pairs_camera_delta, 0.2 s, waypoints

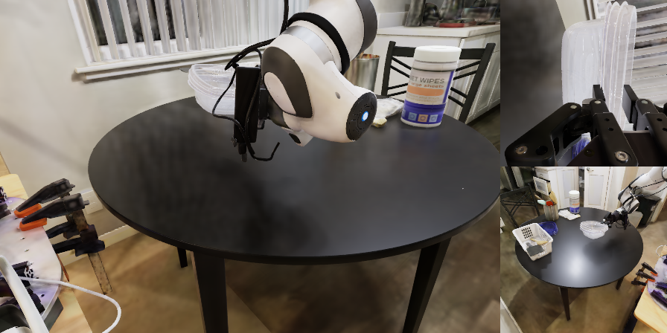R -20 -166 682, -52 -29 81, 7 -95 -30, 22. Camera 311, -4 -88 -47

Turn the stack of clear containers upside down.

position x=+3 y=+2 z=-1 rotation rx=-14.8 ry=-10.2 rz=+23.4 grip=-22
